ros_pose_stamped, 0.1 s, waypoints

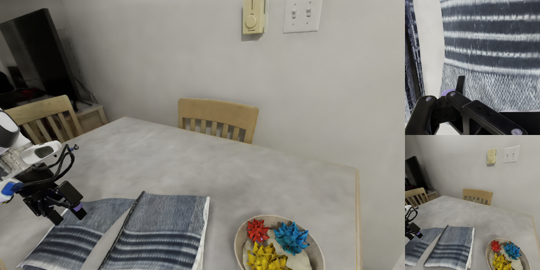R 370 49 26, 12 -33 -94, -36 86 -35, 89. Camera 273 -465 429, 72 52 -45, 55 -83 -9
pose: {position: {x: 0.3702, y: 0.0492, z: 0.0261}, orientation: {x: -0.193, y: 0.965, z: -0.178, w: 0.027}}
gripper: {position: 0.0887}

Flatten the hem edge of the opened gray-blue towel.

pose: {position: {x: 0.3782, y: 0.0544, z: 0.0561}, orientation: {x: -0.199, y: 0.964, z: -0.171, w: 0.033}}
gripper: {position: 0.0888}
